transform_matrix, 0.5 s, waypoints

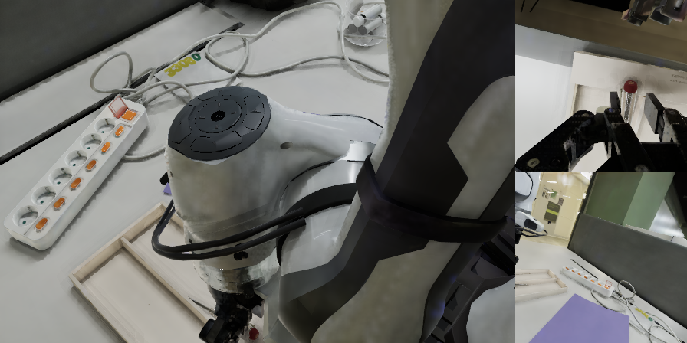R 264 207 67, -4 -2 -100, -20 98 -1, 31. Camera 114 350 608, 44 -46 -77, -73 -69 0
matrix: -0.979 -0.198 -0.041 0.264 -0.197 0.980 -0.023 0.207 0.045 -0.014 -0.999 0.067; gripper: 0.031

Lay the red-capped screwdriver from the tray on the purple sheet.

matrix: -0.980 -0.194 -0.046 0.262 -0.194 0.981 -0.012 0.209 0.047 -0.003 -0.999 0.038; gripper: 0.030
